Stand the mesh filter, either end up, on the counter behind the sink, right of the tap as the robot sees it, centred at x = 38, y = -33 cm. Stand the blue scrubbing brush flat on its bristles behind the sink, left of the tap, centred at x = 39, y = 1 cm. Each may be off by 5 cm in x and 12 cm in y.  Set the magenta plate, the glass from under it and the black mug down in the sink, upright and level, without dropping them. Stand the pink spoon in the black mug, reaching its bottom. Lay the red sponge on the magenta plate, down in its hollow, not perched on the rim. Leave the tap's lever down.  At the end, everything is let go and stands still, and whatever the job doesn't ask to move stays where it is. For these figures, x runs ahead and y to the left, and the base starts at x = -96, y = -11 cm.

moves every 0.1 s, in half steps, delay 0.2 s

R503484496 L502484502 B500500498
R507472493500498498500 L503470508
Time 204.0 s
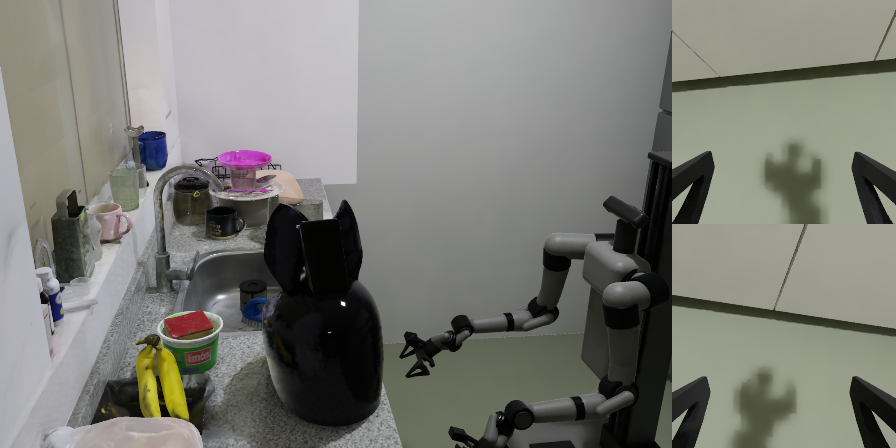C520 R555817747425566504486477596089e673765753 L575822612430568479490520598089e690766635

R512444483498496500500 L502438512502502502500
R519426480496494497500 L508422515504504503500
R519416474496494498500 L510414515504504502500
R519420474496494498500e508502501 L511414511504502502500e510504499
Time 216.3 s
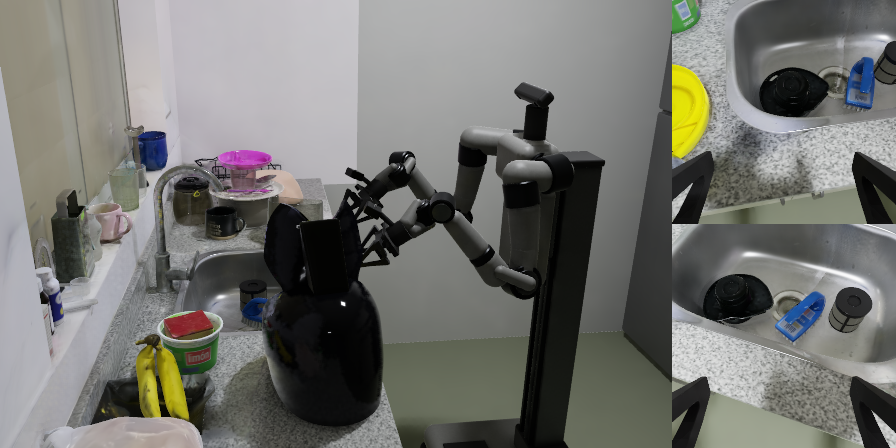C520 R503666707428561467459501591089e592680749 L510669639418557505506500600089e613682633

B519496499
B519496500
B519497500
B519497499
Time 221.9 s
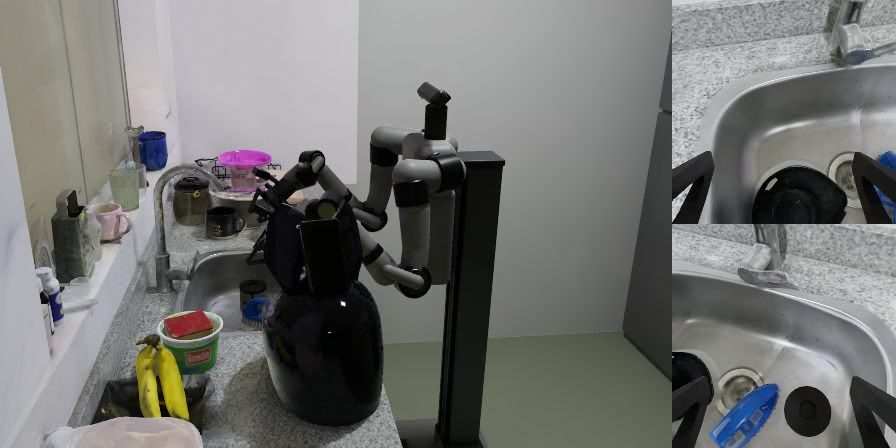C520 R435666711427561468460501592089e526680751 L441669642418557506508500600089e544682634

hold
R496514502500504498500
R491532505500510498500
R487558509503516494500
R483568510501520494500
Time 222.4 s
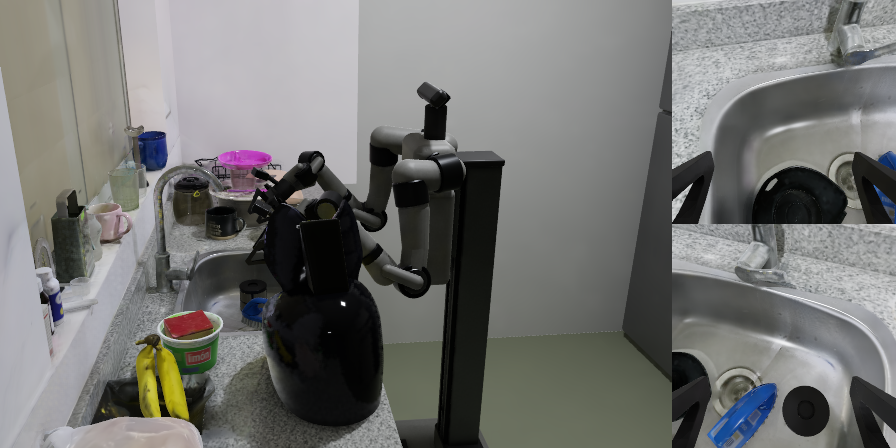C520 R435669711427562471463500593089e527681750 L441669642418557506508500600089e544682634

R483568510501520494500
R487570511501518492500
R489568509499518492500
R489570509501518492500e522512458
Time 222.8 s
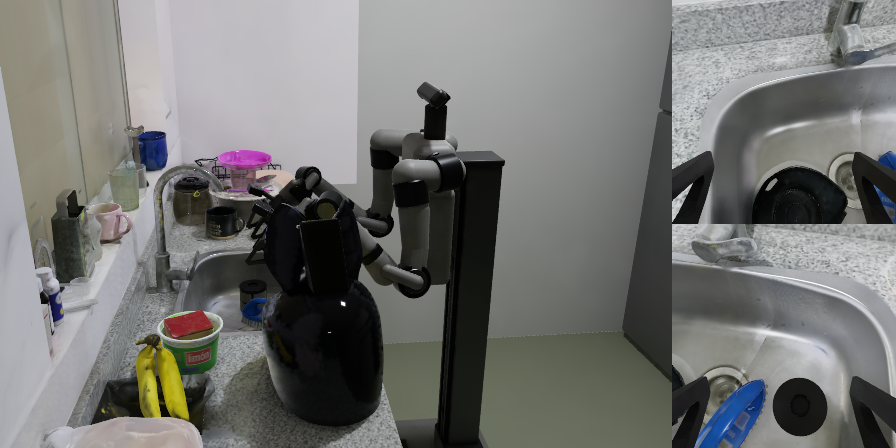C520 R431683714427566482476500597089e531684745 L441669642418557506508500600089e544682634

R493570507501514492500
R497570506497510492500
R499570510499510490500
R503568514501508490500e517506470
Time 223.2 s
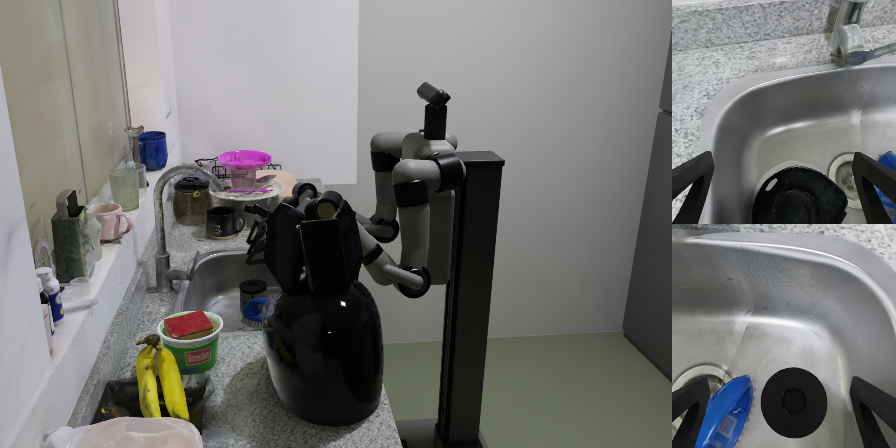C520 R430696716429569490486499599089e534686739 L441669642418557506508500600089e544682634

R503554510499506492500e517504470
R504544504497504494500
R501534506498502496500
R501528506500502496500
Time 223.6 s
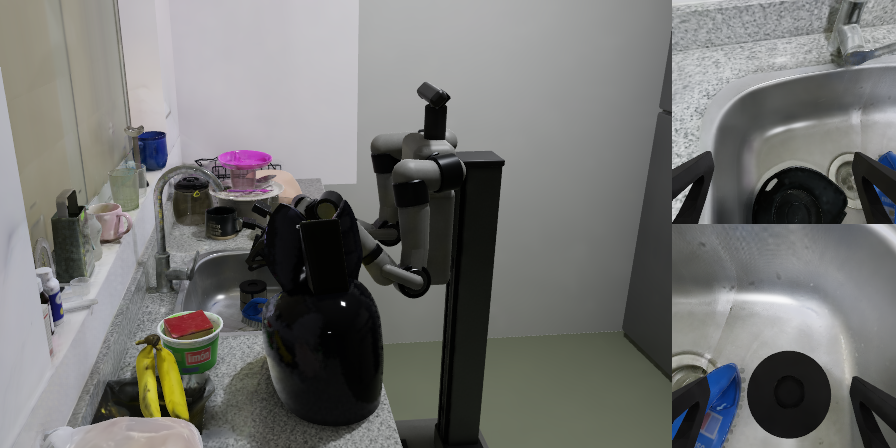C520 R430710719433574494491500600089e537687735 L441669642418557506508500600089e544682634

R500520504e507500475
R500516504500502498500e507500469
R502514496
R502514500498502498500
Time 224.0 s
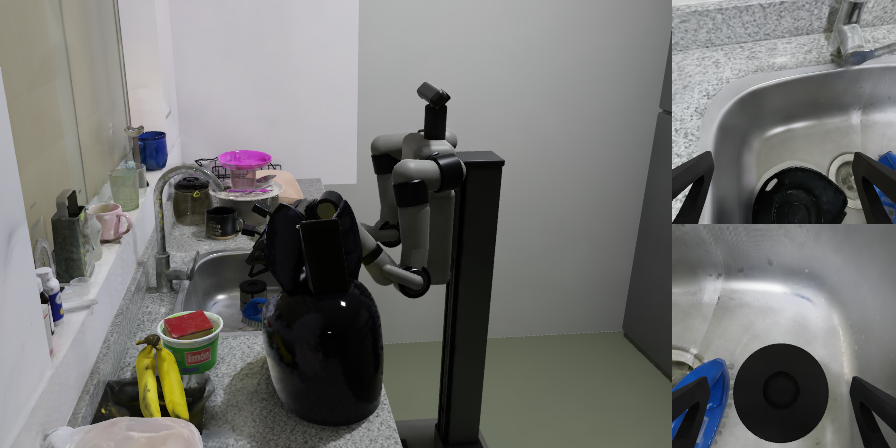C520 R430714720435576496492499600089e538687734 L441669642418557506508500600089e544682634

R502518502
R500516504498502498500
R500512502
R500506500e502498484
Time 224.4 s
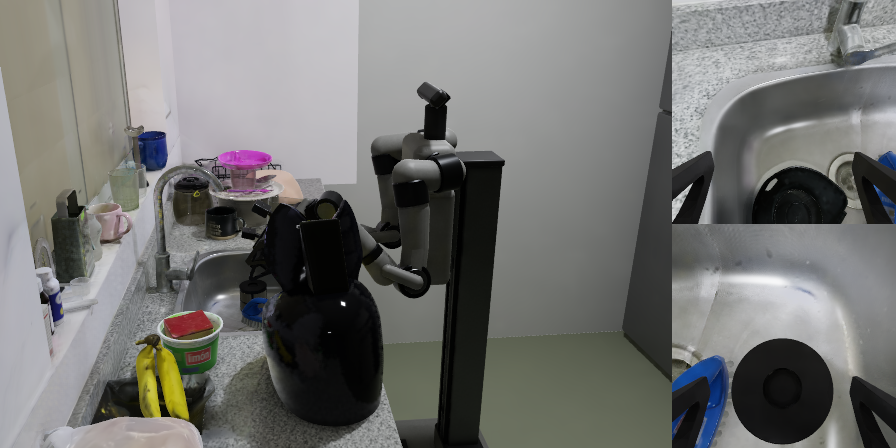C520 R430717720436577496493499600089e539687731 L441669642418557506508500600089e544682634

Re501498486
hold
R498496498
R498496498
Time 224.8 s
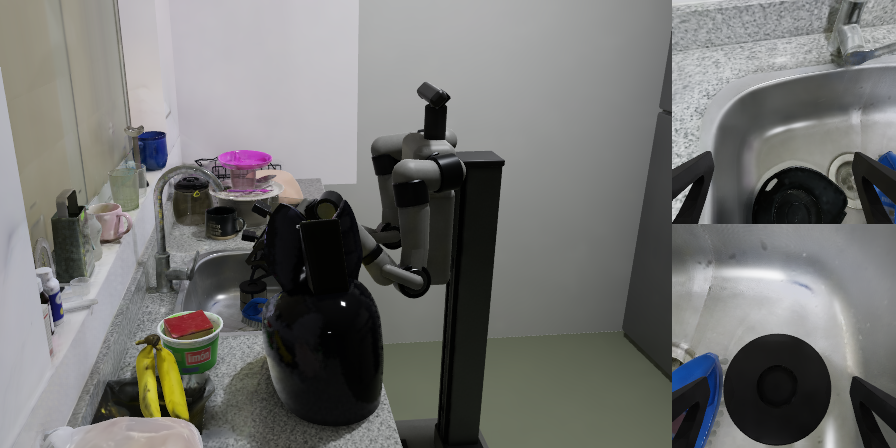C520 R431719721437577497494499600089e539687730 L441669642418557506508500600089e544682634

R498496496
R498496496
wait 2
R498508498
R498516498
R498534498
R498544500
R500544500
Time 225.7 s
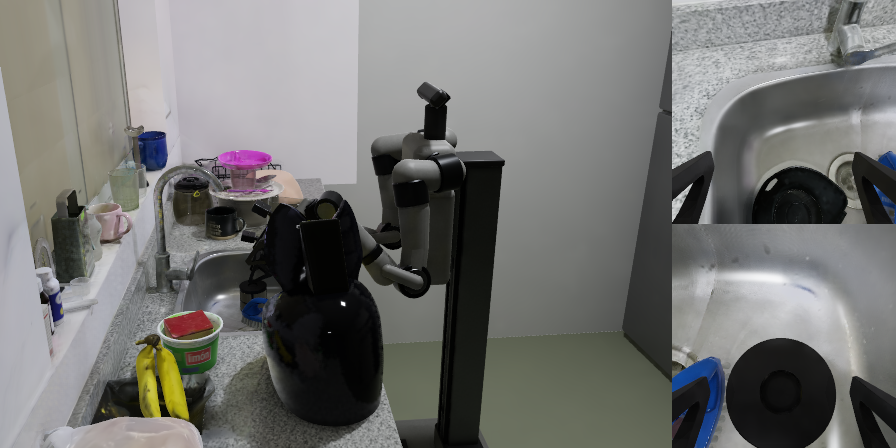C520 R430721720435576496494500600089e540688730 L441669642418557506508500600089e544682634

R500538500
R500534500
R500536502e501498486
R500526502e502496484
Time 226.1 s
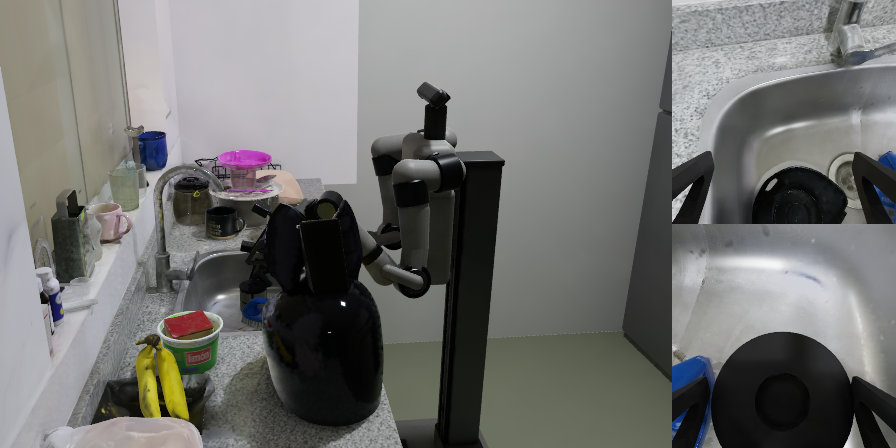C520 R429728720436576496494500600089e540688729 L441669642418557506508500600089e544682634

R502518502
R500506504
R501504506
R501502506502500498480
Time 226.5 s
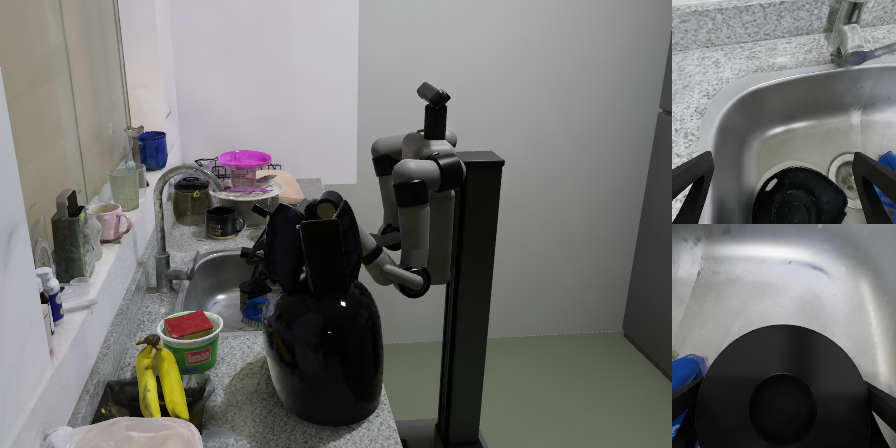C520 R429733719436577495494501600089e541688727 L441669642418557506508500600089e544682634

R501502506502500498480
R502502504502500498486
R502502504502500498486
R502502504502500498486
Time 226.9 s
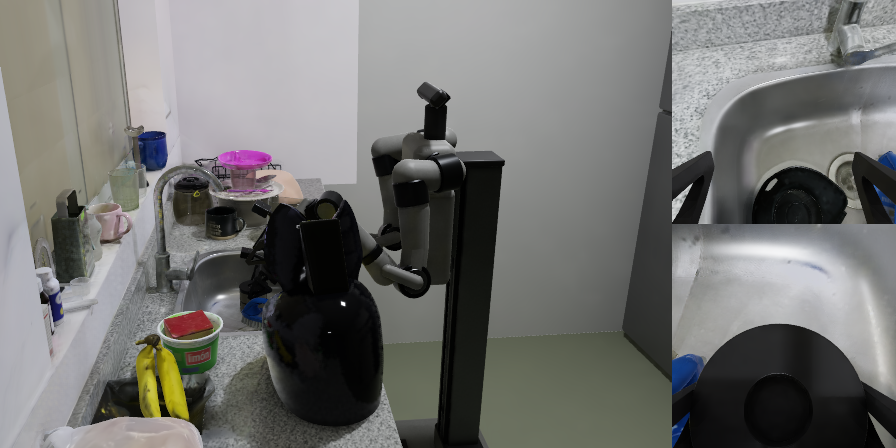C520 R429733720436577495494501600084e541688727 L441669642418557506508500600089e544682634

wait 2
R500490502
R500482500
R498462500
R494440497
R479422492
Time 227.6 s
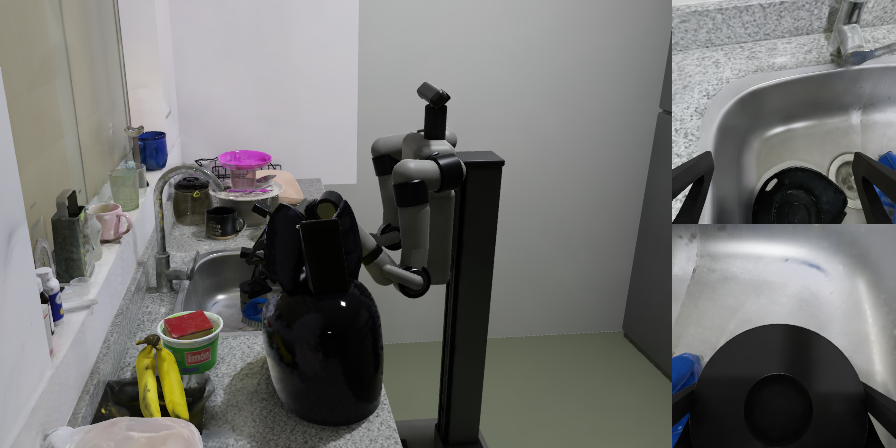C520 R429732720437578496494500600084e540687727 L441669642418557506508500600089e544682634

R465412486
R455410484
R450406477
R460426482
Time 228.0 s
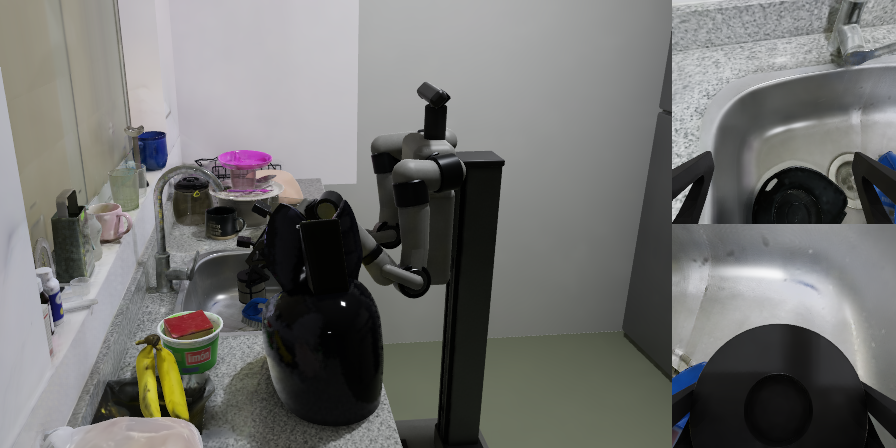C520 R427721720438579496494500600084e535686727 L441669642418557506508500600089e544682634

R473450487
R490476495
R498488498
R498492498
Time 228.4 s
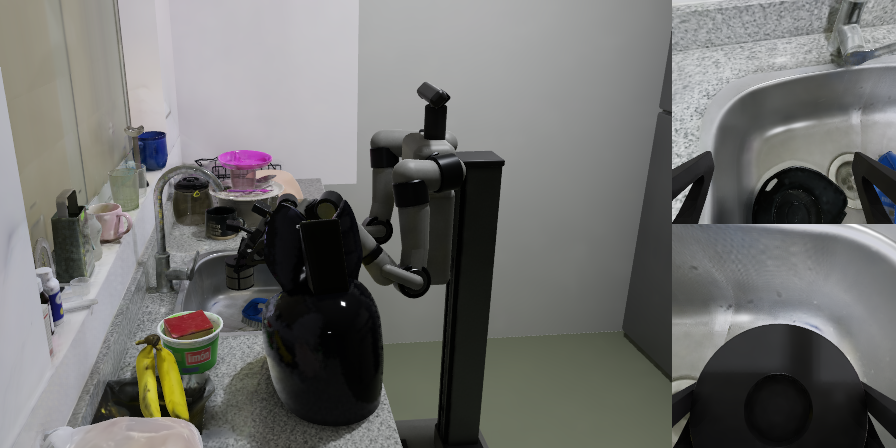C520 R420709717437577495493501600084e528682725 L441669642418557506508500600089e544682634

R498492500
R498490500
R498490498
R498494498
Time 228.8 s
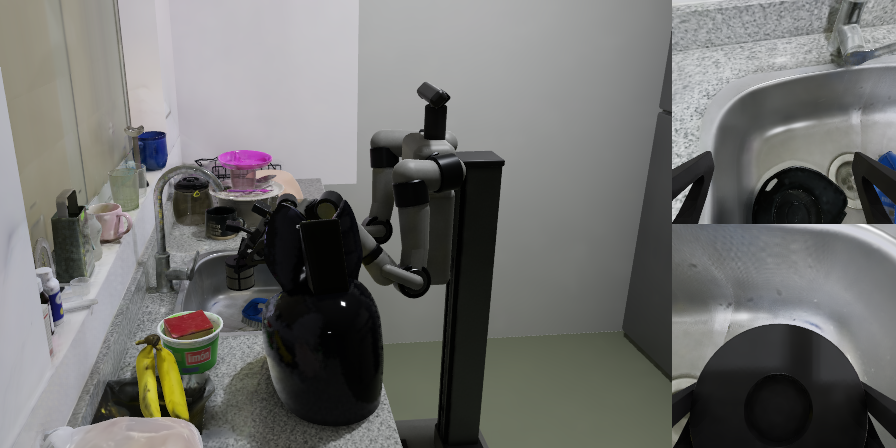C520 R420709717437577495493501600084e527682725 L441669642418557506508500600089e544682634

R500496498
R500496500
R500496498
R500496498
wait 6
R492482503500496502490
R481466506500494502490
R461432512499486506490
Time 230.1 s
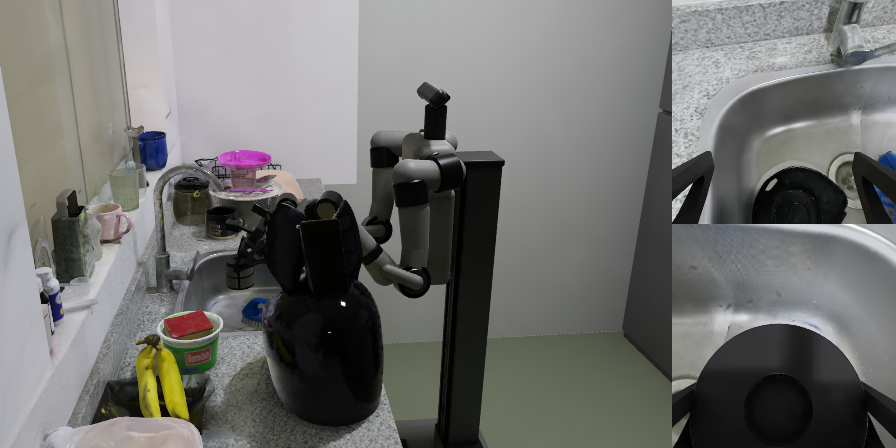C520 R420708717437577496493500600084e526681727 L441669642418557506508500600089e544682634

R448412517497482506490
R433412526499484508490
R423424525499486506490
R426458521500492502490
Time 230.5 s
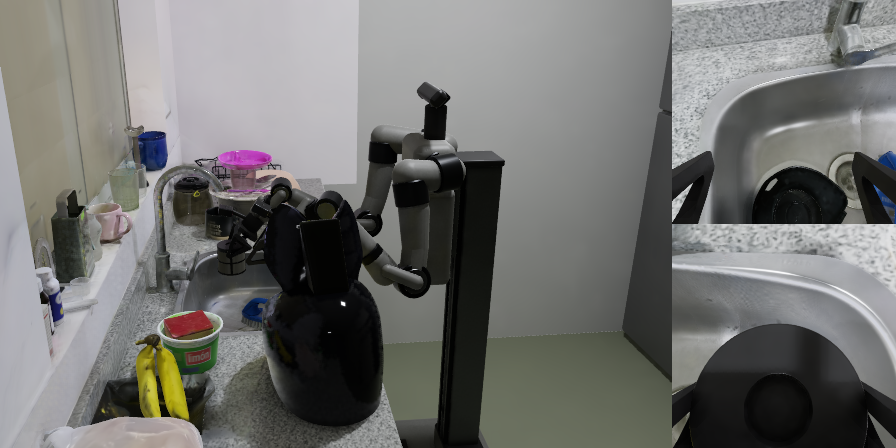C520 R412695719435575490485500599084e519676732 L441669642418557506508500600089e544682634

R427472523
R432480515
R430486517
R428488515
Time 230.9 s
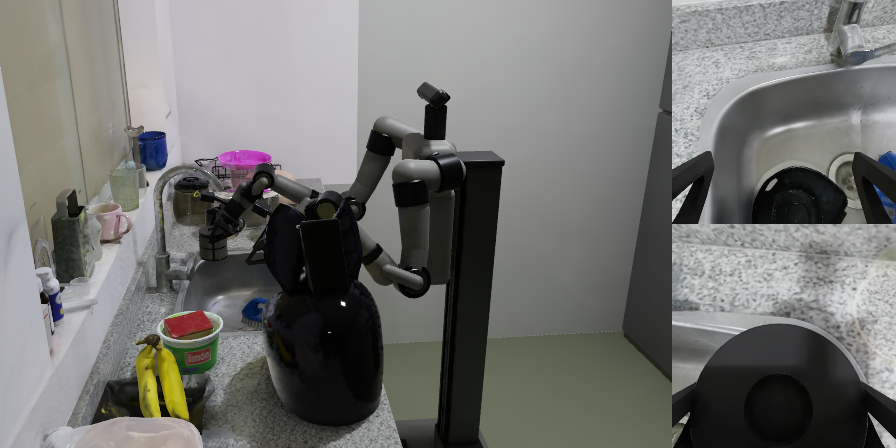C520 R396688725435575488481499598084e505664736 L441669642418557506508500600089e544682634

R437490512
R464488502498500502490
R470494503
R467506505
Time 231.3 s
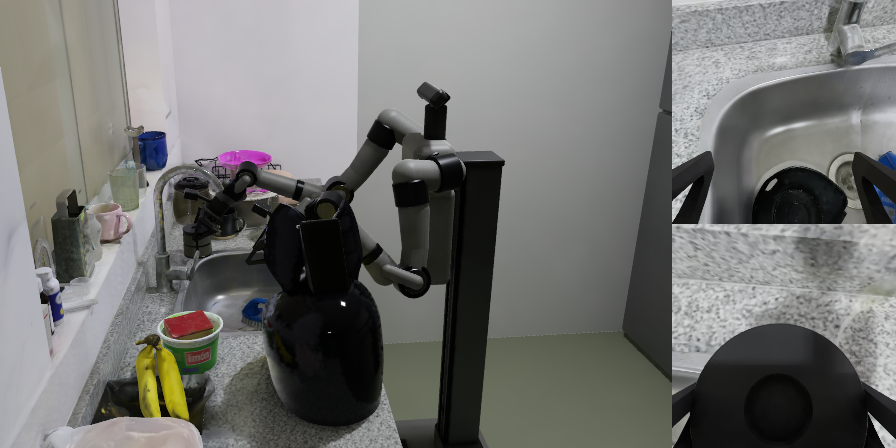C520 R386687728435575488481500598084e498654736 L441669642418557506508500600089e544682634

R469510511
R479500506
R486498501
R488506501
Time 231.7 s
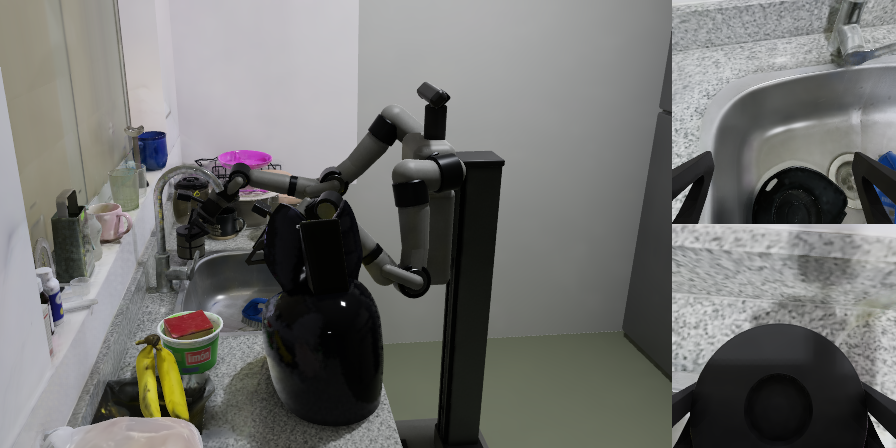C520 R380689729435575488481500598084e494646735 L441669642418557506508500600089e544682634

R492516503
R492514501
R492506499
R492504501
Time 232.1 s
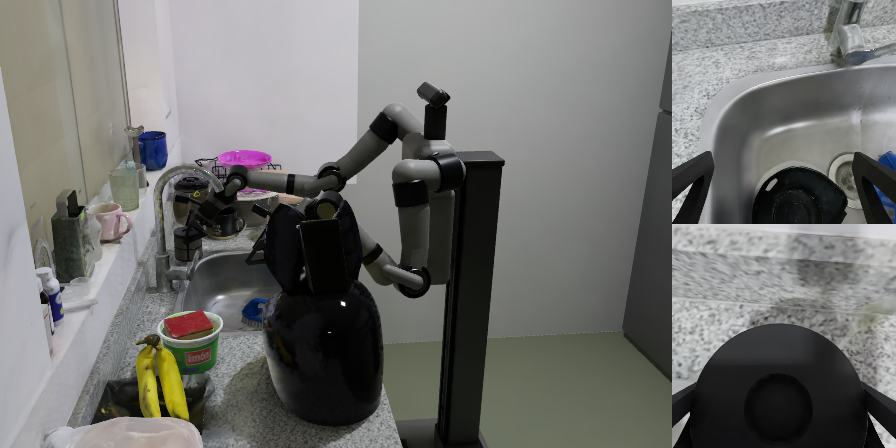C520 R379691729435575487481500598084e493643735 L441669642418557506508500600089e544682634

R492508501
R496506504
R498500502500500502514
R500500502500500502506
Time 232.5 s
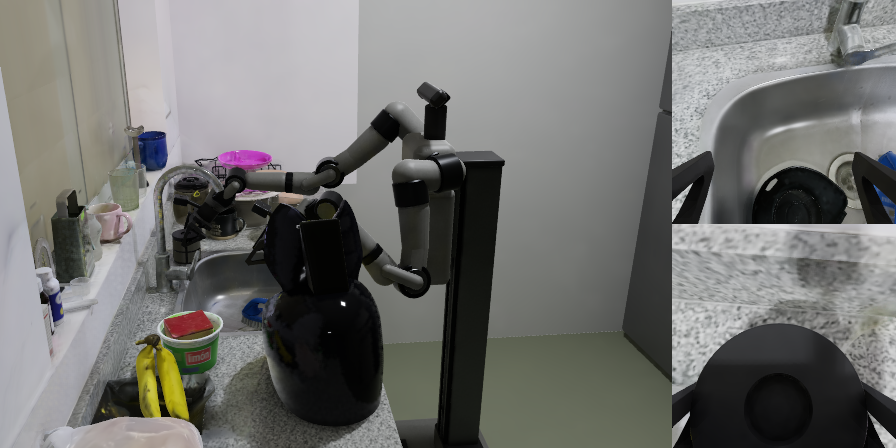C520 R377693729434574487481501598084e492639734 L441669642418557506508500600089e544682634

R500500502500500500505
R502506502e498492502
R504508502
R498496502
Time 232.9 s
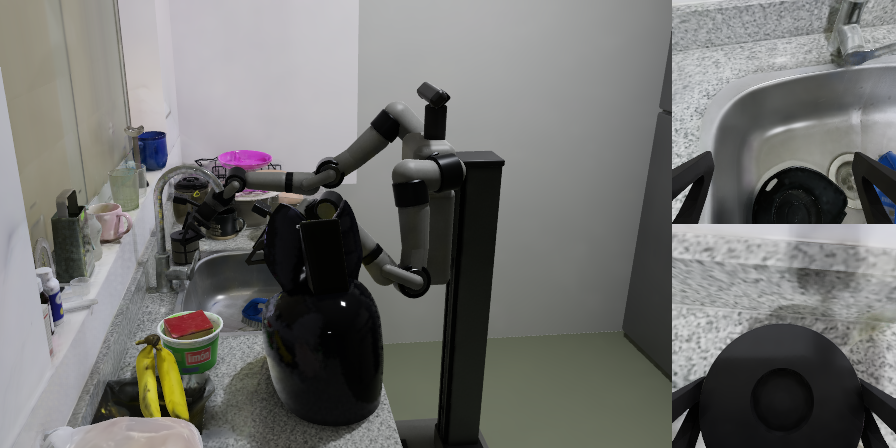C520 R377692729434574487481500598088e492639734 L441669642418557506508500600089e544682634

R498496502
hold
hold
hold
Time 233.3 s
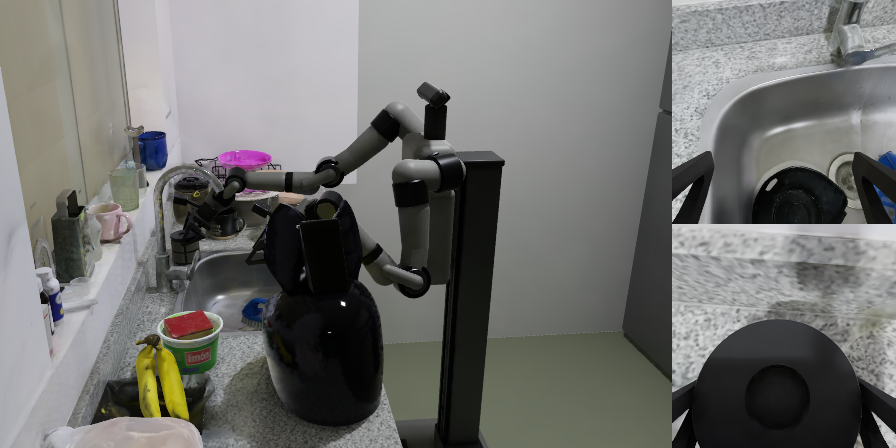C520 R377692729434574487481501598088e492639734 L441669642418557506508500600089e544682634

hold
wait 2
R506488501 L499504508500500500469
R512478501 L500508518500500498469
R524464502 L503520534500502496483
